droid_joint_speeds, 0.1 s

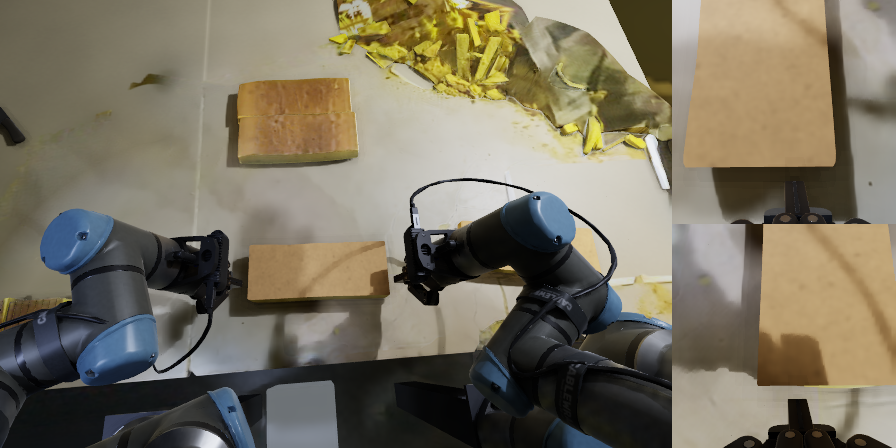R joints -47 -81 -154 -19 106 -44, 277 -140 52, 1 40 -92, 100 -2 0, 0. L joints -71 -73 -151 -53 69 112, 289 176 52, -1 -40 -92, -100 3 0, 0. Camera 133 20 744, 35 -6 -93, -8 -100 3

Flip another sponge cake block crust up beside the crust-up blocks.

[0.09, -0.41, -0.04, 0.45, -0.01, 0.08, 1.00, -0.17, -0.34, -0.10, 0.50, -0.03, -0.17, 1.00]
